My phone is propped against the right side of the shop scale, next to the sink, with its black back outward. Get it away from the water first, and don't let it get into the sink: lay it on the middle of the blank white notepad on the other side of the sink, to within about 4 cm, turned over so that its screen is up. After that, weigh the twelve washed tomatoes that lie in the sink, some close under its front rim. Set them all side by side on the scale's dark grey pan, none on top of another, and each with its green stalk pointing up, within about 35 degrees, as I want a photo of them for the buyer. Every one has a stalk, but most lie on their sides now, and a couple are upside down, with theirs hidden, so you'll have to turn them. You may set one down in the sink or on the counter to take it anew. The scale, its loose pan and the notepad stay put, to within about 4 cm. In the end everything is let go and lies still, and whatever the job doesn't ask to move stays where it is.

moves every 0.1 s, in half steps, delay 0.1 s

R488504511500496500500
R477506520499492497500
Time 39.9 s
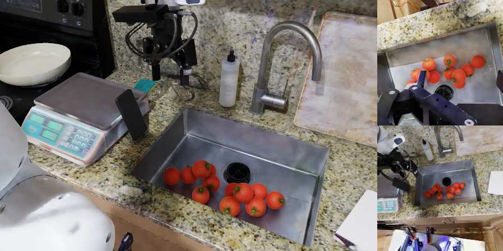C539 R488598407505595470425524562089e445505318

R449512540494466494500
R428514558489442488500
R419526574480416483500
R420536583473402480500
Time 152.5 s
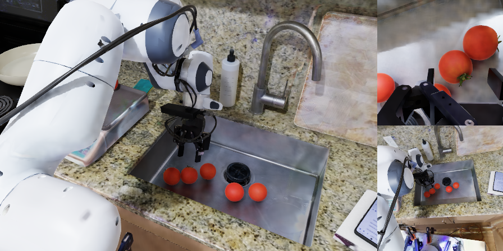C539 R500685430489586450425526560071e473549377

hold
hold
hold
hold
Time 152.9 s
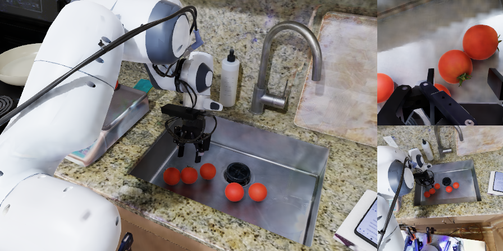C539 R500686430489586450425526561071e473550377

hold
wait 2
R501514492
R500528487
R501560473
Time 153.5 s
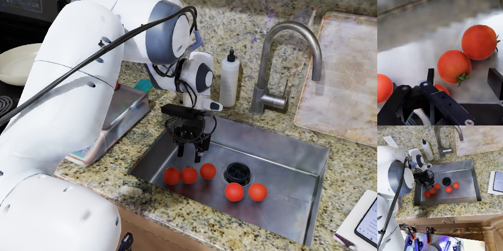C539 R500686430488586450425525561071e474551378

R500586462
R499588458
R499578460
R499550470
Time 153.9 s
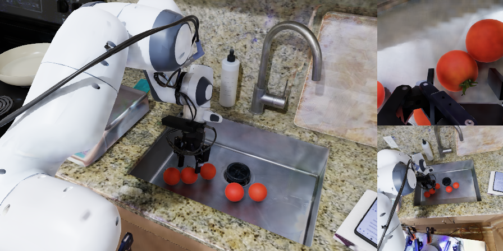C539 R500699425488586450425526561071e474555379

R500526481
R500508487
R499498491
R499496491
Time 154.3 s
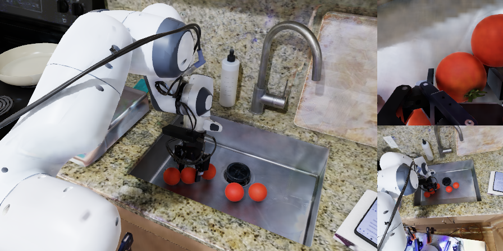C539 R500703424488586450425526561071e475558380

R499496491
R499494491
R499494491
R499494491
R498492493
R497492495
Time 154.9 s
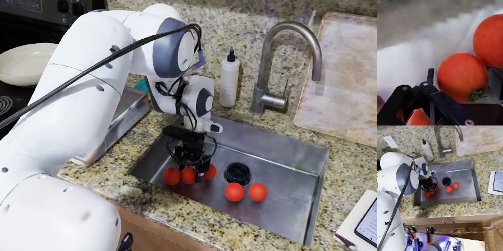C539 R500703423488586450425525562071e475558380

R498492499
R498492499
R500496500
hold
